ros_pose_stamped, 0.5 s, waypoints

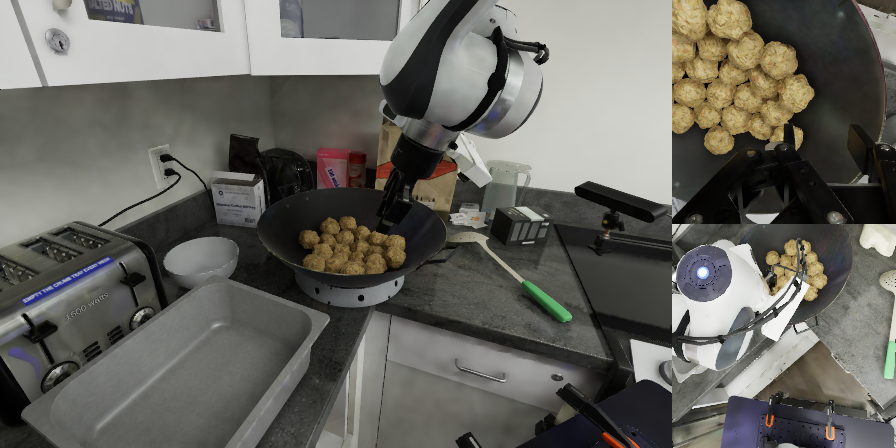R 494 43 222, 29 18 -94, -83 53 -15, 46. Camera 47 362 492, 80 -39 -46, -44 -90 1
pose: {position: {x: 0.4941, y: 0.0432, z: 0.2224}, orientation: {x: -0.484, y: 0.858, z: 0.007, w: 0.172}}
gripper: {position: 0.0463}

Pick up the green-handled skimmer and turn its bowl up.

pose: {position: {x: 0.3983, y: -0.1336, z: 0.1969}, orientation: {x: -0.250, y: 0.946, z: 0.015, w: 0.205}}
gripper: {position: 0.0462}
